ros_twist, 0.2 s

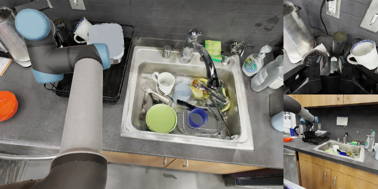R 831 309 220, 64 31 -71, 44 -90 0, 36. Camera 285 -57 753, 45 0 -89, 0 -100 0

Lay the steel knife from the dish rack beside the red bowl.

twist: {linear: {x: -0.006, y: -0.010, z: -0.011}, angular: {x: 0.00, y: 0.00, z: 0.00}}
gripper: {position: 0.036}
